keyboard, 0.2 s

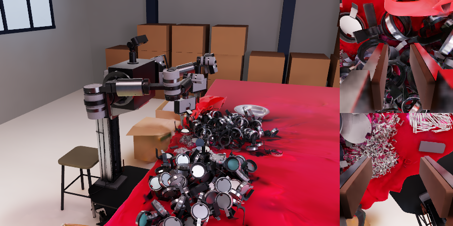R 94 703 1742, 0 100 0, -78 0 -63, 39. L 191 648 2013, 0 100 0, 77 0 64, 17. Camera 856, 0 34 94, 100 0 0

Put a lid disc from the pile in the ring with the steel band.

esc
